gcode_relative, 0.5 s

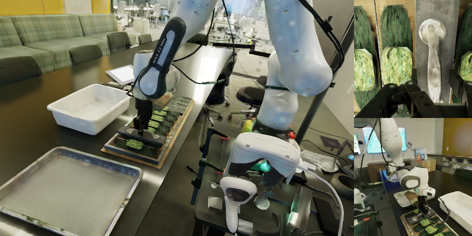R 491 69 78, 0 -1 -100, -9 100 -1, 48. Camera 123 716 586, 28 -82 -50, -92 -38 12

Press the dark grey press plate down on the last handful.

G91 G1 X0.2 Y0.3 Z-0.3 A0.0 B0.0 C0.0 S47.4
